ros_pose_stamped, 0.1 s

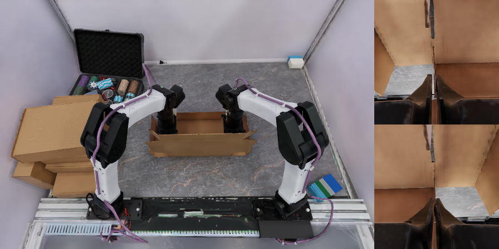R 255 -140 54, -9 -1 -100, -2 -100 1, 3. L 255 115 55, -10 1 -99, 1 -100 -1, 4. Camera -110 12 852, 49 3 -87, 1 -100 -3
right_pose: {position: {x: 0.2549, y: -0.1400, z: 0.0539}, orientation: {x: 0.999, y: -0.009, z: -0.044, w: 0.006}}
right_gripper: {position: 0.0032}
left_pose: {position: {x: 0.2545, y: 0.1152, z: 0.0553}, orientation: {x: -0.999, y: -0.004, z: 0.052, w: 0.004}}
left_gripper: {position: 0.0036}

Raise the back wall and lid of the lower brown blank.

right_pose: {position: {x: 0.2567, y: -0.1391, z: 0.0540}, orientation: {x: 0.999, y: -0.009, z: -0.039, w: 0.002}}
right_gripper: {position: 0.0258}
left_pose: {position: {x: 0.2544, y: 0.1162, z: 0.0564}, orientation: {x: -0.999, y: -0.004, z: 0.053, w: 0.005}}
left_gripper: {position: 0.0253}
